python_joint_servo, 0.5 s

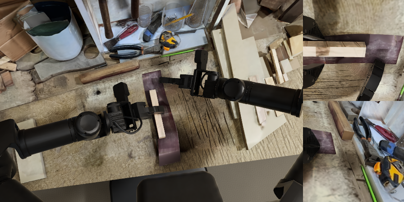R joints -81 -53 113 -103 -140 3 -6, 503 -59 16, 39 67 -63, 5 -70 -71, 0. L joints 99 128 75 -125 153 2 42, 357 -13 41, 10 -53 -84, 8 -84 54, 51. Camera 153 32 993, 26 -3 -96, -13 -99 0
right.servo_j([-1.422, -0.926, 1.978, -1.789, -2.435, 0.054, -0.099])
right.gripper.move(0.000)
left.servo_j([1.724, 2.233, 1.305, -2.181, 2.670, 0.042, 0.729])
left.gripper.move(0.051)

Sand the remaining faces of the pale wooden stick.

right.servo_j([-1.421, -0.926, 1.982, -1.789, -2.437, 0.059, -0.105])
left.servo_j([1.667, 2.386, 1.307, -2.167, 2.739, -0.058, 0.991])
left.gripper.move(0.052)
